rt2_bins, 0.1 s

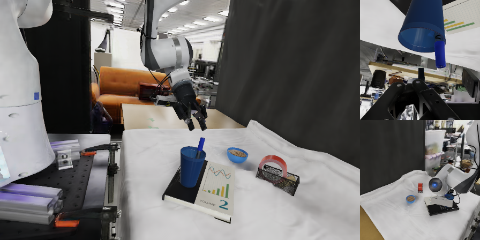R 473 113 215, 19 -74 -65, 93 34 -11, 55. Camera 207 -447 429, 32 90 -30, 95 -29 14

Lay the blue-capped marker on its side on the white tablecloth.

0 128 128 128 129 128 129 96
